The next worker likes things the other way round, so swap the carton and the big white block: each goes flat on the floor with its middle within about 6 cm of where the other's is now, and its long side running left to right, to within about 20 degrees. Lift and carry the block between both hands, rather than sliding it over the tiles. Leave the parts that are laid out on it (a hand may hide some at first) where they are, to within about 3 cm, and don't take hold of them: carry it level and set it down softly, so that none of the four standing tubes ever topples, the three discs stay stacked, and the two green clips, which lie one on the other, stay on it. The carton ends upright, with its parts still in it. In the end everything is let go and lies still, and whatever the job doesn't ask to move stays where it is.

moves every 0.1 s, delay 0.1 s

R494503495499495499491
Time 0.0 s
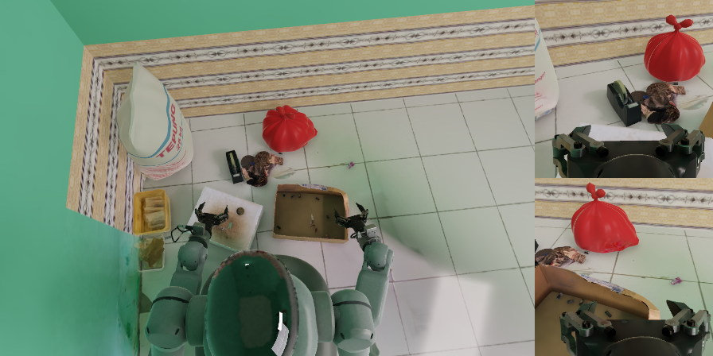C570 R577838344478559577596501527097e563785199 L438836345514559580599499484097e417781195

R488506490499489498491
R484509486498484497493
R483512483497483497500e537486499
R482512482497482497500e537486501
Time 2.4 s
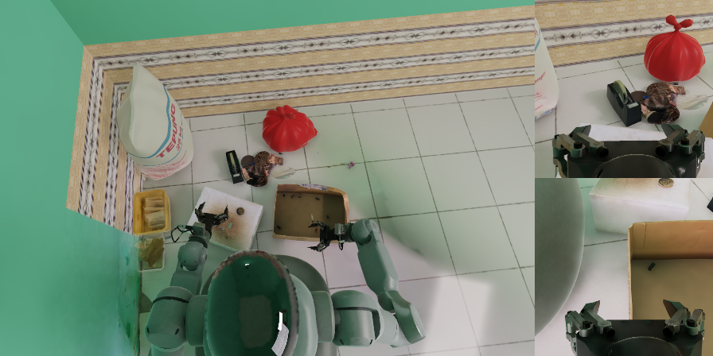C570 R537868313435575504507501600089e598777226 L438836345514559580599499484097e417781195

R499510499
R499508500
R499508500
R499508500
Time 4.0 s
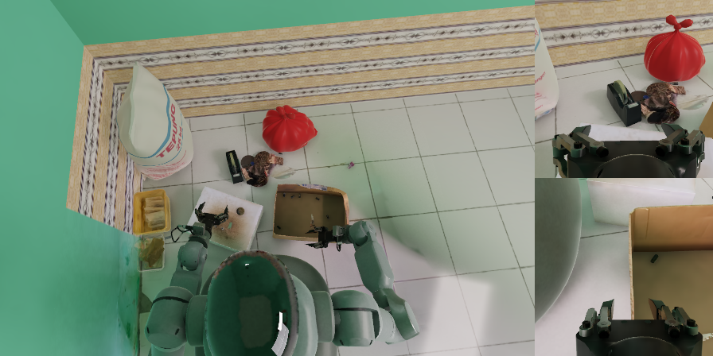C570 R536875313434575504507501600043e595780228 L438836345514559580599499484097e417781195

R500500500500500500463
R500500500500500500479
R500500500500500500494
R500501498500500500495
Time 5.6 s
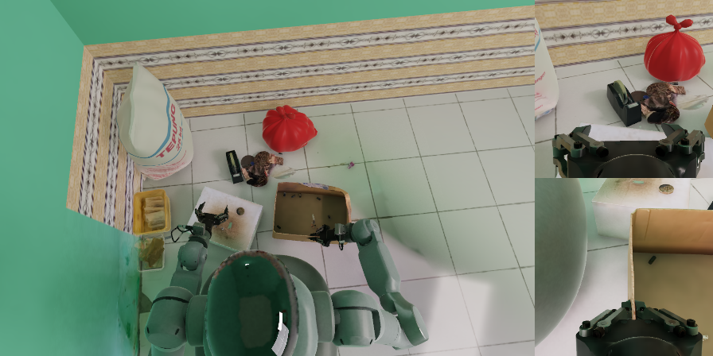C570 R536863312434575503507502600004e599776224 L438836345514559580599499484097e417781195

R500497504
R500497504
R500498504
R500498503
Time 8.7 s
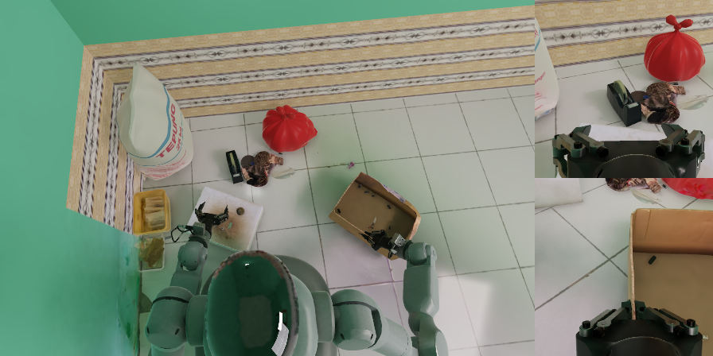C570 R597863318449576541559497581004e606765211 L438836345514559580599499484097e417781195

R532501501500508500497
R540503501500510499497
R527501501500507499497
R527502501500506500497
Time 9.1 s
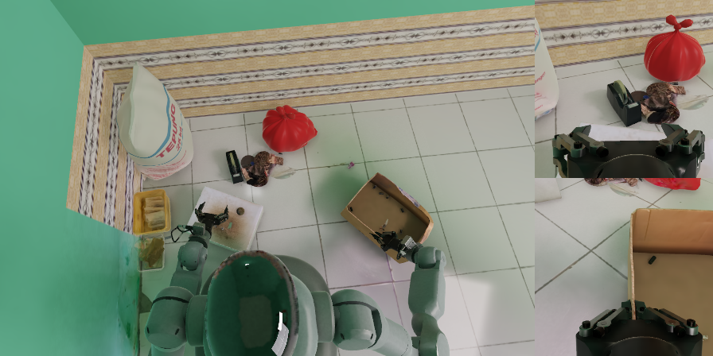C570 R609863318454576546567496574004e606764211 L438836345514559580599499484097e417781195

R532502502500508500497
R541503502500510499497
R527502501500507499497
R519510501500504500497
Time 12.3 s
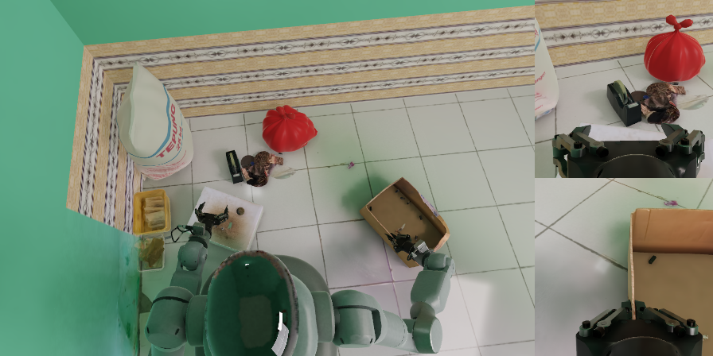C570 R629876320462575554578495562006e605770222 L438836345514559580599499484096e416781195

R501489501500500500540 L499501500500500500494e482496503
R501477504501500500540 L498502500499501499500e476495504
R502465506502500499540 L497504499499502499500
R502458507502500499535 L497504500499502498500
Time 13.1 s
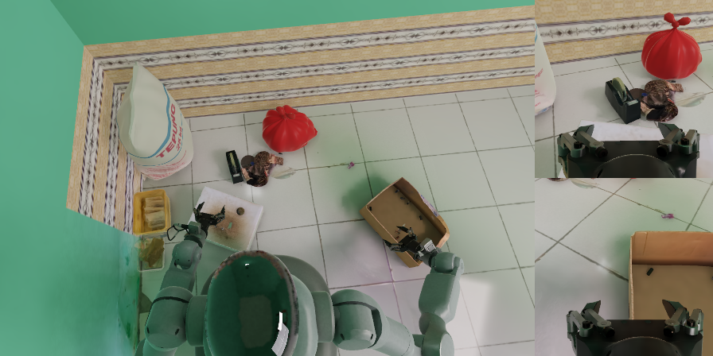C570 R628860318462576553579496562087e608763211 L436838345518560578598496481089e406778198

R470475505499503503500 L492505500498502497500
R467482506498504504500 L491505500498502497500e480494507
R464490505497505504500 L491505501498502498500e478493508
R461494504497506505500 L492505501498503498500
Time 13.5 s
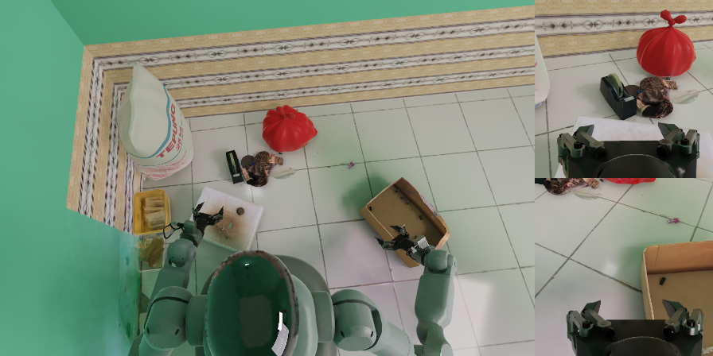C570 R617855318462577551582503557087e606762205 L434840345523561576597491477089e401777200

R472495504499504504500 L496504500498502498500
R472495504499503504500 L493504501498501498500
R468496503497505504500 L494504501498502498500
R460496504497506505500 L490505501498502498500e479492508
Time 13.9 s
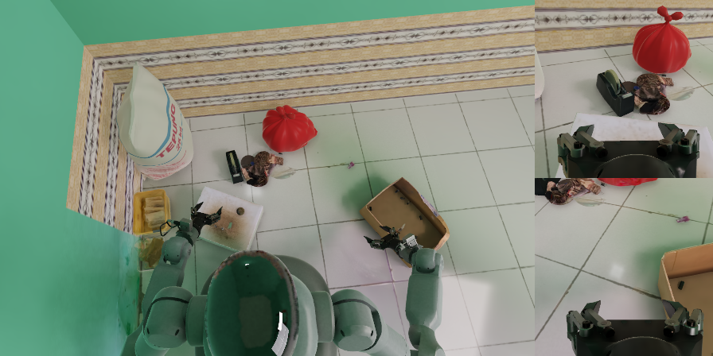C570 R605854319461577550586510550087e602764202 L433841345528562573596487474089e397776202

R472496504499503504500 L493504500e480491506
R472496503498503504500 L494505500499501499500
R469497503496505504500 L496505499498502497500
R459495504497506505500 L492505500498503497500
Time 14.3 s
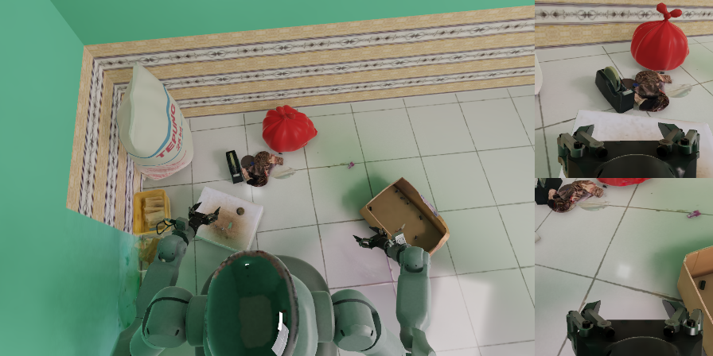C570 R594855319461578548588518543087e597767199 L431843345532563571595484472089e391774205

R471495504499504504500 L492503502
R471495504499504504500 L492504501499501499500e484492508
R469496504497505504500 L494504501498502497500e481490509
R459495505497505506500e488508498 L491506500498502498500
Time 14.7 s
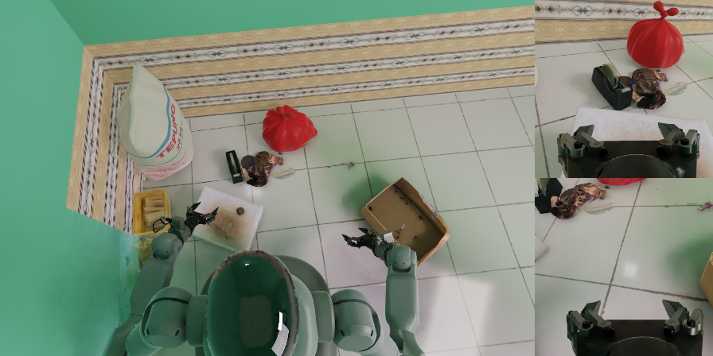C570 R582855318460579547590524535087e592770197 L429844345536563568593480469089e387772207

R472495505499504504500e496503500 L494505500
R473496503498503503500 L495505500498501498500
R468497502496505504500 L494504501498502497500e484492511
R462498499495504504500e539473514 L490505501498502497500e482490512
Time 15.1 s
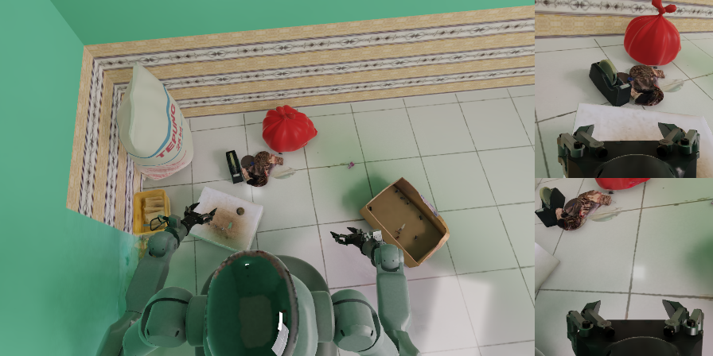C570 R569854320459577548591532526087e592770197 L427846345540563566591477467089e384770210

R474499497497501502500 L493505499
R474499498497501502500 L494505500498501499500
R469498501496505504500e512495513 L495505500498502498500
R460496501496505505500 L491506501498502497500
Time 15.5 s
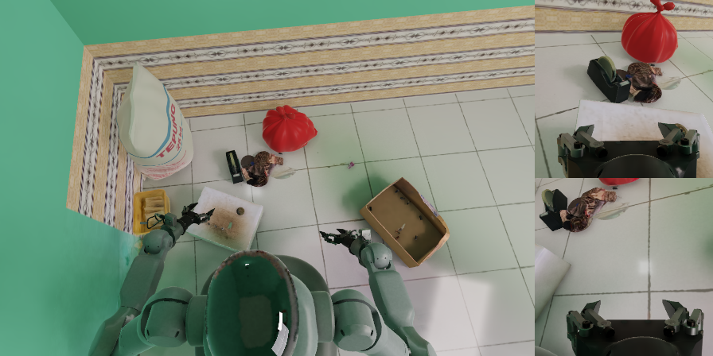C570 R558854320458578546591538518087e601764200 L425847345544564563590474464089e379768213

R473497501498502503500 L493505500e488493509
R472497502498503503500e503503510 L493505501498501499500e488492510
R469498503496506504500e502505512 L493505500498502498500
R460496501496505505500 L491505501498502498500
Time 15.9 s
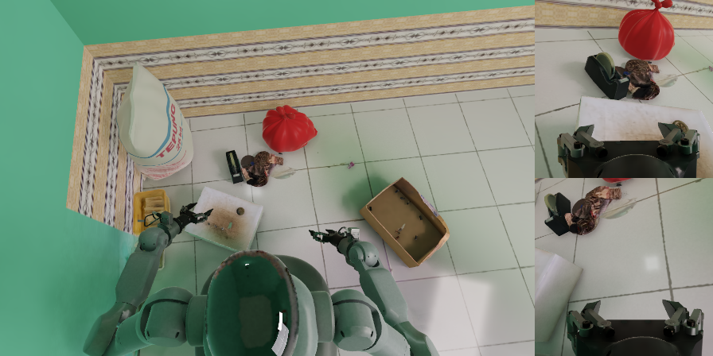C570 R546855320457579544589544510087e602765204 L424849345548564560587470462089e376766216

R473497502498503503500 L492505500
R471496502498504505500e497507509 L493504501498501498500
R468497503496505505500e496509511 L494505500498502497500
R462497501496505505500 L490506501498502498500
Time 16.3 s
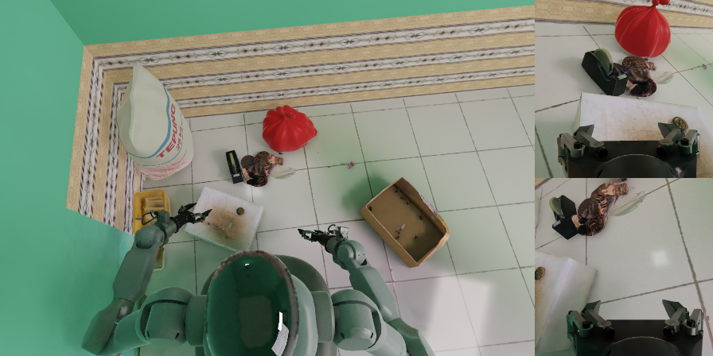C570 R534855320455578543587549502087e600769206 L422851345552564557585466460089e375766219

R472496502498504504500 L492505500e491494509
R471496502497504504500e495508510 L492504501499501499500e491493510
R468497503496505504500e496509515 L492505501498502498500
R462497501496505505500 L490506501498502497500
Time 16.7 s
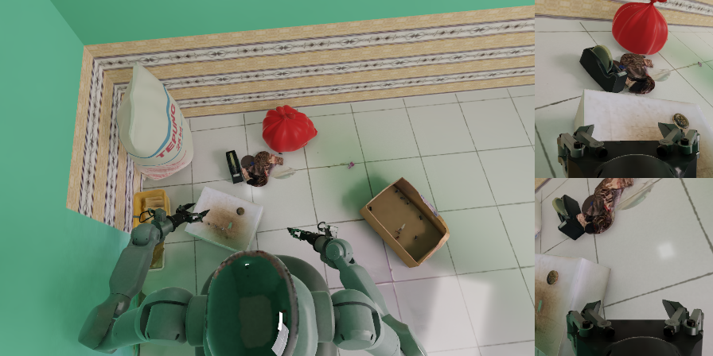C570 R522854320454578542584553493087e595774209 L420852345556563554583463458089e373764223

R473498500497504504500 L491504501
R472496502498505504500e494508511 L491505500498500499500
R468497504497506504500e495509516 L492504501498502498500
R461498500495505505500 L490505502498502498500
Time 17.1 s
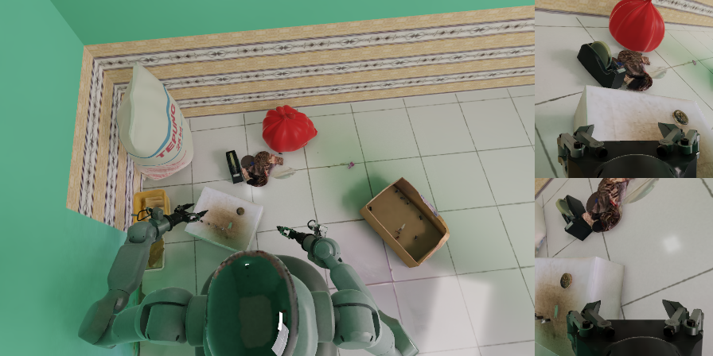C570 R510854321453578542580557484087e591779212 L418854345560562551580459456089e372764226

R473498500497503504500 L490505501
R473498501498503504500e494507513 L492505500498501499500
R470499503497504503500e493509517 L492504501498502498500
R463500500497504503500 L489505502498501498500
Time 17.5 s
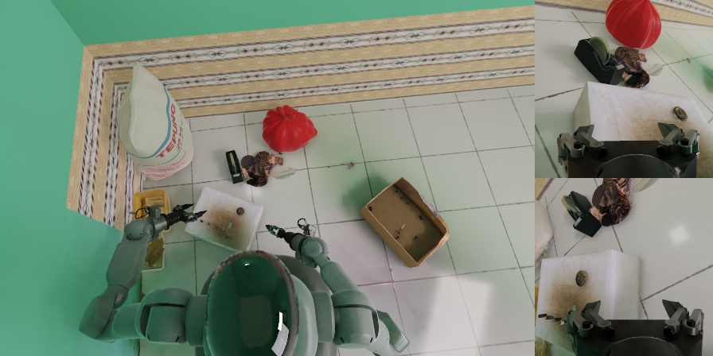C570 R498854321451577541576561477087e586783216 L417855345563562547577456455089e372765230

R473499500498503502500 L490505501
R475501502 L492504501499500499500
R477503507e490508517 L494502501
R475503505e491507517 L493503501499501500500
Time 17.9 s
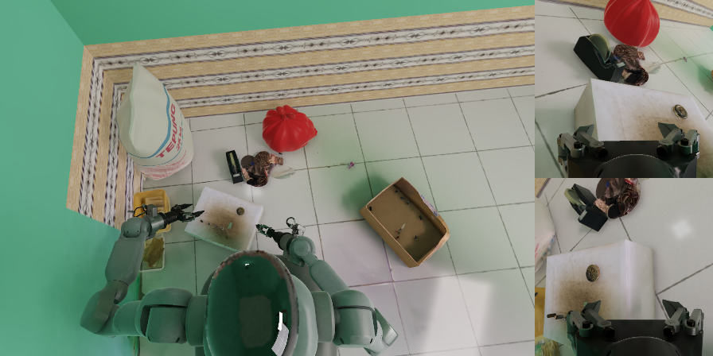C570 R486854321451577541574562473087e580787220 L414857345565561545575453454089e372765233

R481503503 L494503500
R485503503 L494501502499500499500
R490501504 L495501501
R493502504 L495501502
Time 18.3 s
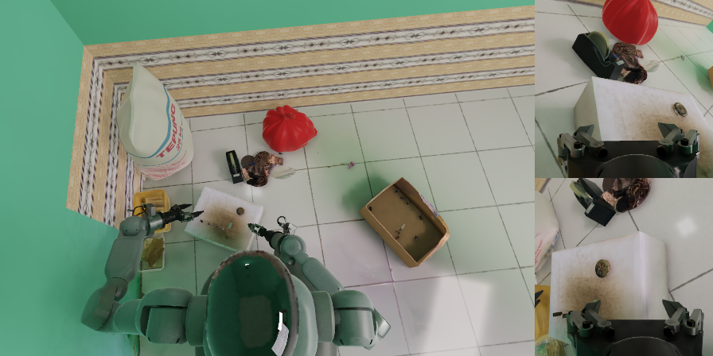C570 R479856322450577540574562474087e576789225 L414857345567561543574451453089e372765235

R494502505 L496501501
R494502505e500501510 L496501501
R494501505e500501510 L496501501
R495502504 L496500502
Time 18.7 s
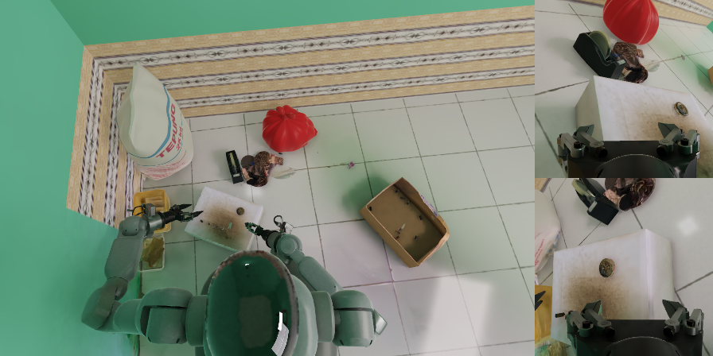C570 R475856323450577541574562474087e574790226 L413858345567561543574451454089e372765236

R496504504 L497500502500500500500
R497501504 L497500501
R500500504 L497501501
R502499503 L498500501
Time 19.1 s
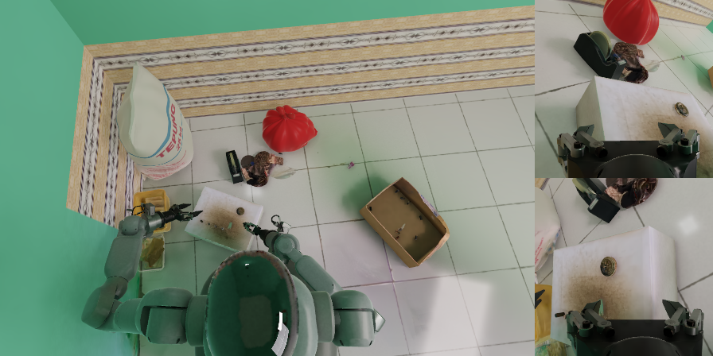C570 R474857324450577540574562474087e573791228 L413858345567561542574451453089e372765236

R502499503 L498500501
R502499503
R502499503
R502499503
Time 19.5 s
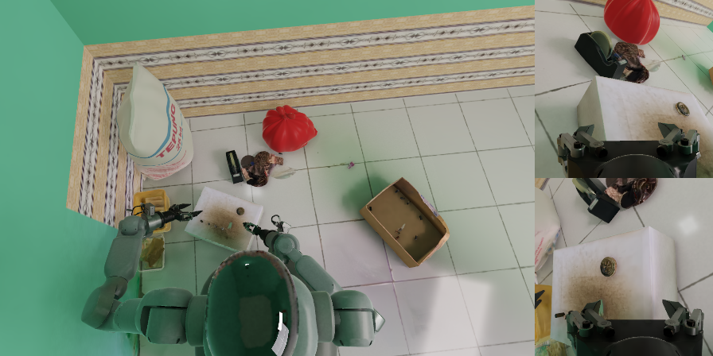C570 R474857324450577540574562474087e573791228 L412858345567561543574451454089e372765236

hold
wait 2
R500504500 L501504499
R498509500 L502508498
R496516501 L505515497
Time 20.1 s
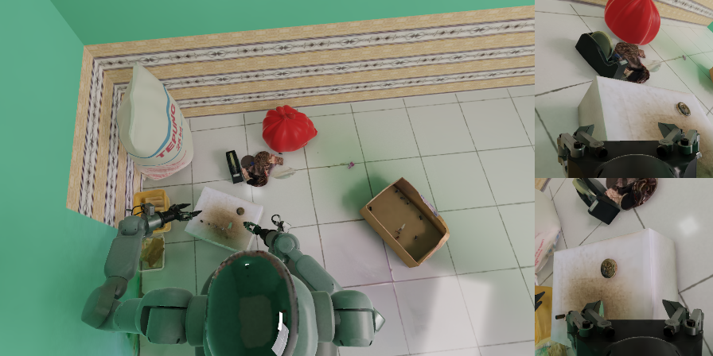C570 R474858324450577541574562473087e573791229 L412859345567561543574451454089e372766237

R494519501 L507520497
R491517501 L508517497
R489513501 L509513496
R486507502 L511507496
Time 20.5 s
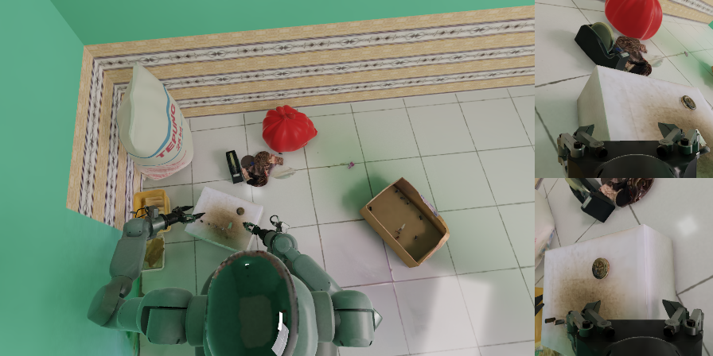C570 R472864325451577541574562473087e571792230 L414865344567561543574451454089e374768238

R485503502e494502511 L514504495
R485501503e495502512 L515501495
R486501502 L515500495
R488500500 L514499495
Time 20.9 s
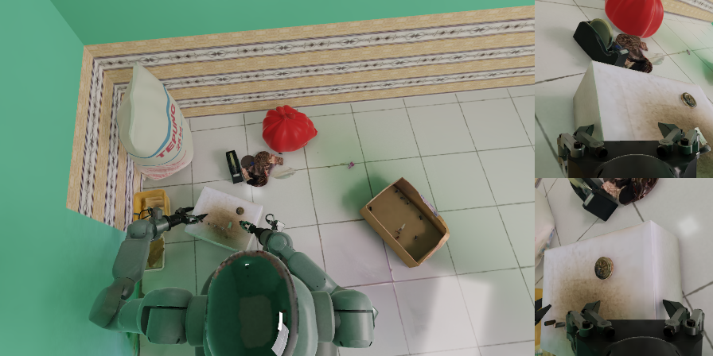C570 R469866327452577541575561473088e569793234 L417867344565562544575453454089e375769236

R488498499 L514499495499502497500
R489495498 L514498495499502497500
R490493497e504499508 L514496494499502497500
R490489497e506498508 L514492495500502497500
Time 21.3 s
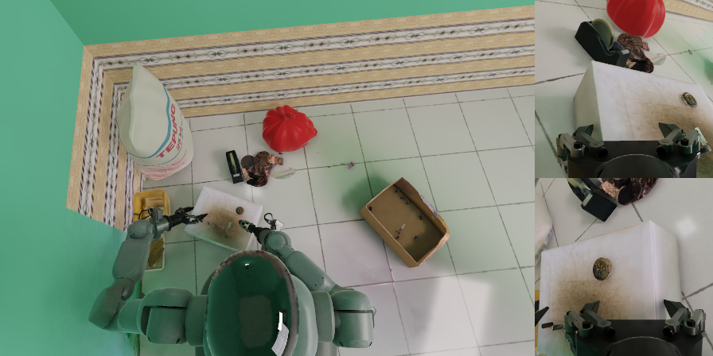C570 R468867328453578541575560472090e568793235 L417867344565562544576453455091e375769236

R490485497500498503500 L514488495500502497500
R489479499501498503500 L513484497
R488475501502499503500 L512481498
R488475502502499503500 L512482498
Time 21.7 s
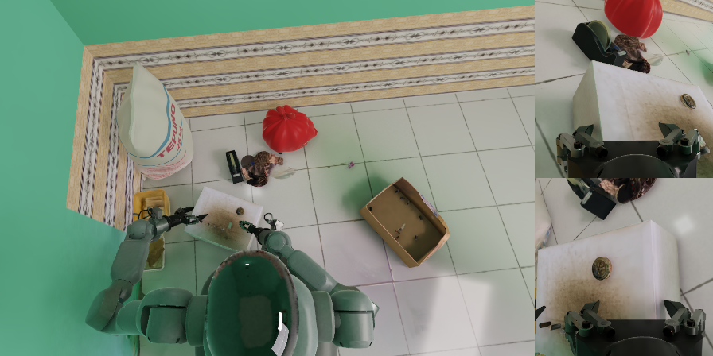C570 R469864327453579540576559472090e570792236 L417863343565562543576453455091e374767234

R489476502501499504500 L512484498
R489482501501499504500 L512490497
R489487502501499503500 L512494497
R489490501501499503500e501500505 L512497496
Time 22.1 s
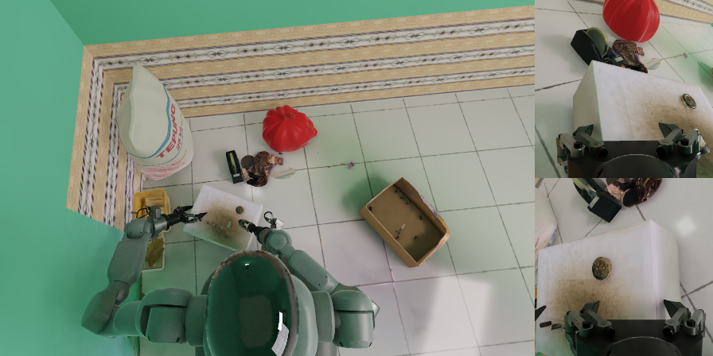C570 R469860327453579540576559472090e571792236 L417859343565562544576453455091e372766233

R489490501501499503500e501500505 L512497497
R488490500501499503500 L512496497
R488490500501499503500 L512497497
R488490500501499504500 L512497497
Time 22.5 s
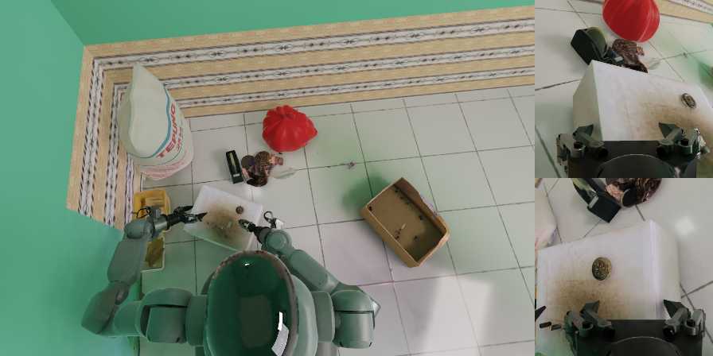C570 R469860327453579540576559472090e571792237 L417859343565562544576453455091e372766233

R488490501501499504500 L512497497
R488489501501499504500 L512497497
R488490501501499503500 L512497497
R488490501501499503500 L512497497
R488490501501499503500 L512497497
R488490500501499503500 L512497497
R488490500501499503500 L512497497
R493490502501499503500 L517497497
R498490503501499503500 L521496498
R511490506502499503500 L533496500500501497500
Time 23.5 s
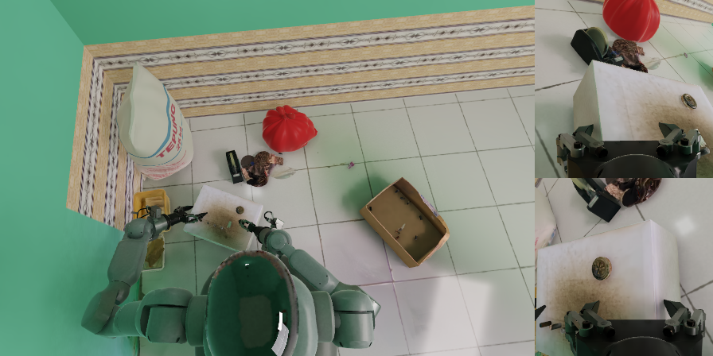C570 R470860327453579539576559472090e573792237 L418859343565562544576453455091e372766232

R519490508502498504500 L542497501
R526491508501498503500 L549496501500500497500
R528491510501498502500 L551496501
R525491509501498502500 L547495500500501497500
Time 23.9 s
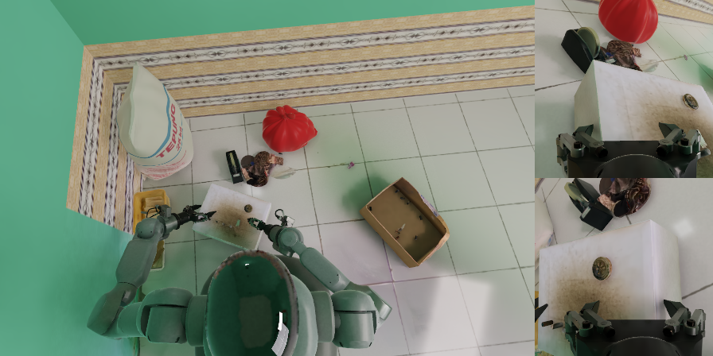C570 R481860329452578539576560474090e580788237 L429859345563563545577453457091e376769231

R524491509501498503500 L547495500500501497500
R525491509501498503500 L549495501500500497500
R526492508501498503500 L550495501500501497500e510509502
R526492508501498503500 L550495501501501497500e509508504
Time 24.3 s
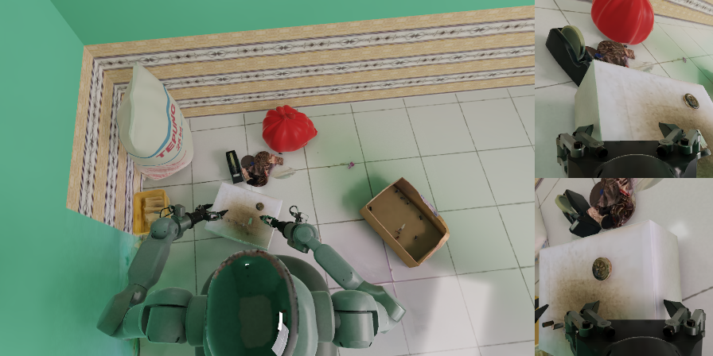C570 R494860332451579538576560475090e590784237 L442860346562563546578453459091e381774230

R526492508501498503500 L550494501501501497500
R526493508 L551494500500501496500
R527494508501498502500e526480508 L551493501500501496500
R526493508501498503500e527477510 L551493501500501496500
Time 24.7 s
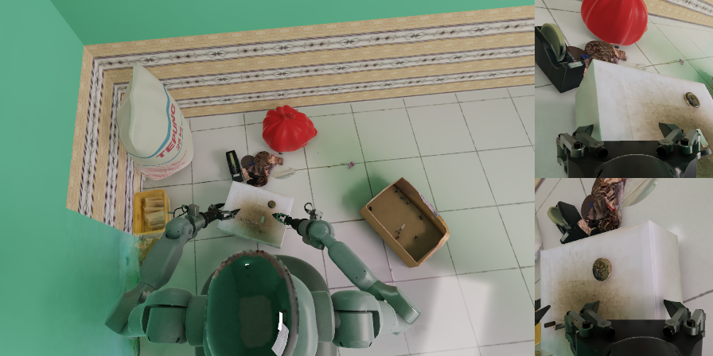C570 R508859334450578537577560477090e598777236 L456860348561563548579454460091e385777232

R527494508501498502500 L551493500500501496500e512509508
R526494507500497502500 L551493500500501497500e511508509
R526493508500497503500 L551493501500501497500
R526493511501499503500e520477510 L551492501500501496500
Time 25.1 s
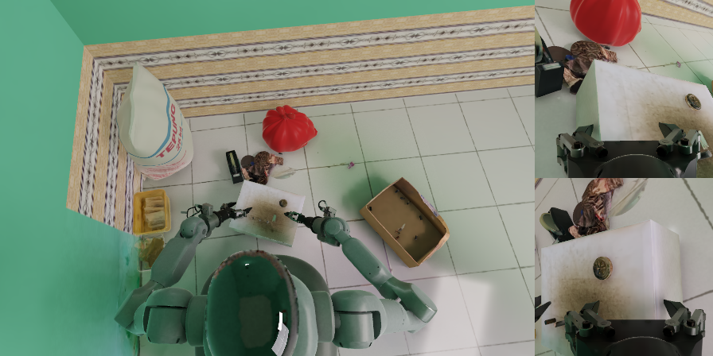C570 R522860336449578535577560479090e607769239 L469860349560563549580454462091e391781234

R526493510501499502500e520476511 L551493500500501496500
R526494507501497502500 L551493499500501497500
R525495506500497502500 L550493499501501497500e515508511
R525495508500498503500 L551492500501501496500e514507513
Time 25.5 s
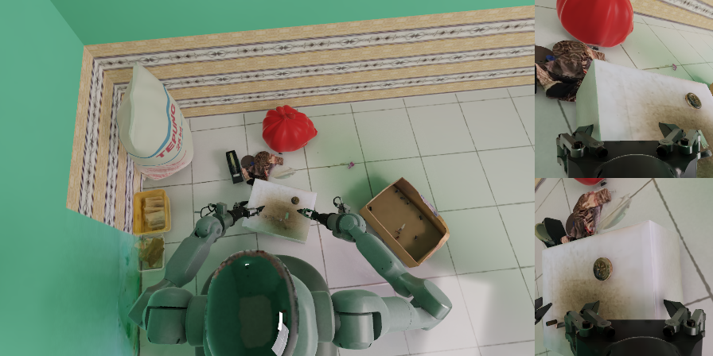C570 R536859339449578535578560480090e615761241 L483860351559563551581454464091e399786236

R526493511501499503500e513478511 L552493500500501497500
R525493510501499502500e513477512 L551494499499501497500
R525494507501498502500 L551493498500502496500
R524495506500497503500 L551494499500501497500e520507513
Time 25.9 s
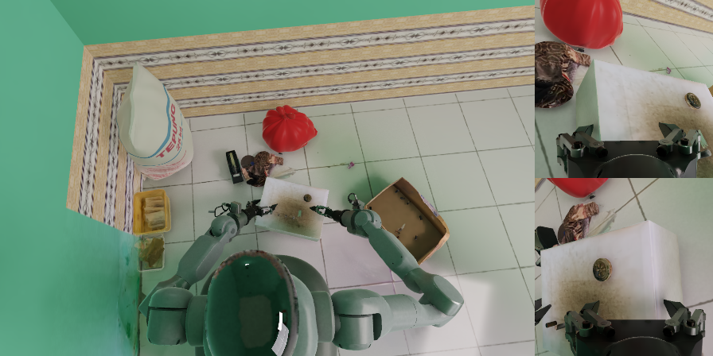C570 R550859342448578534578560482090e619753244 L497860353558563552581454465091e406789240

R523495507500498503500 L549494499500501497500e517506515
R521500509501499503500e504489512 L547497499500502496500
R517504508501498503500e502491514 L543503499500501497500
R508504503500498503500 L534502496499501497500
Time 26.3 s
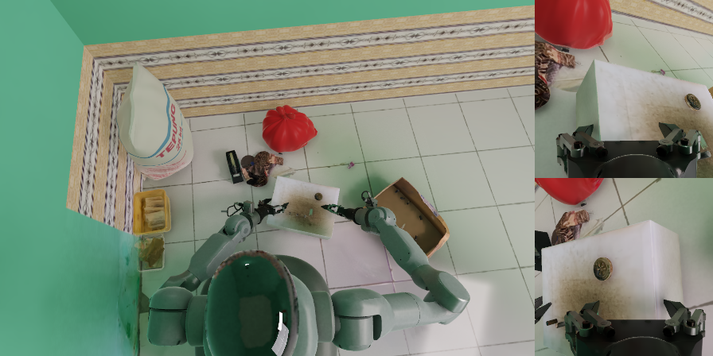C570 R563860344447578534578560484090e621749246 L510861354558562553582454466091e412791244

R497507500 L524504494499502497500e502500511
R489509501500499503500 L516507496500502497500e497498513
R486509502500500503500e496502512 L513509496500503498500
R485506502500500504500e498499513 L513508494500502498500
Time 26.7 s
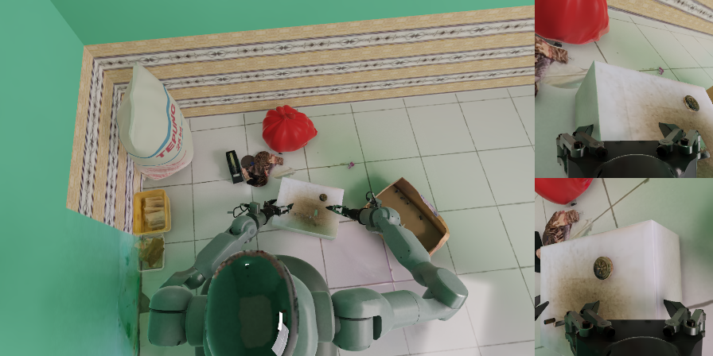C570 R568865344448579533579559483090e621749249 L514865354558562553581453466091e414792248

R491501498500499504500 L508502495
R496500497500499503500 L505501493499502498500e493498504
R498499497 L503501492499503498500e491497505
R499500497 L502501494
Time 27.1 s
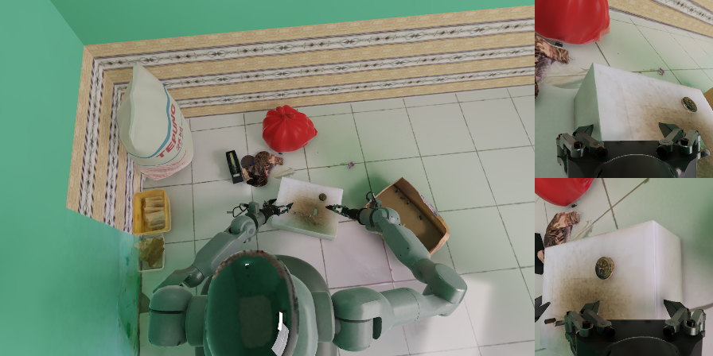C570 R567866345446577533578561484090e621748252 L514866355559561553581452466091e413791250

R502500497e503491506 L500500495
R504499497e504489507 L497500497
R506500496 L495500498
R506502496 L496500499
